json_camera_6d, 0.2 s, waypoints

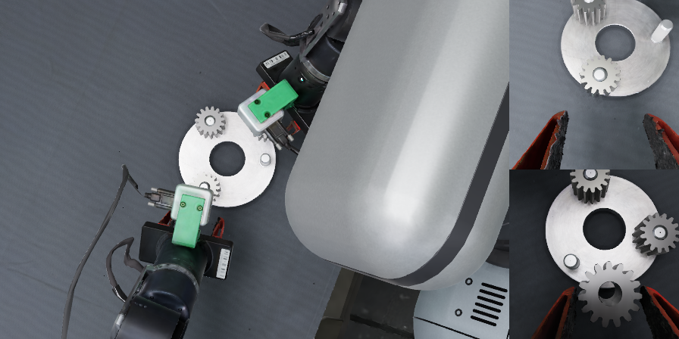R 19 -63 913, -42 43 80, -59 -80 11, 42. L -75 67 886, 12 -43 89, 98 21 -3, 51. Camera 960, 0 -17 -99
{"right": {"position": [0.019, -0.063, 0.913], "rotation": [-0.684, 0.427, -0.592, -0.594, -0.797, 0.111], "gripper": 0.042}, "left": {"position": [-0.075, 0.067, 0.886], "rotation": [0.177, -0.877, -0.448, 0.976, 0.213, -0.033], "gripper": 0.051}}

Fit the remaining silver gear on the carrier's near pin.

{"right": {"position": [0.019, -0.051, 0.906], "rotation": [-0.669, 0.422, -0.613, -0.606, -0.787, 0.120], "gripper": 0.030}, "left": {"position": [-0.075, 0.067, 0.886], "rotation": [0.176, -0.877, -0.448, 0.977, 0.213, -0.033], "gripper": 0.052}}
